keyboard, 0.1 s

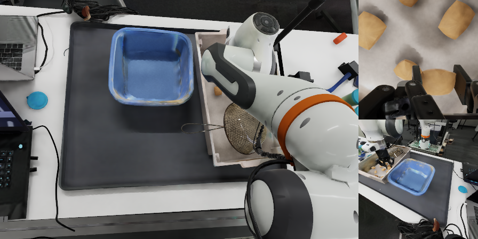R 270 798 376, -2 100 4, -75 1 -66, 36. Camera 855, 15 96 24, 99 -16 0

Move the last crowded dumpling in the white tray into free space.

> a4 w6 i1 q4 j1 x1
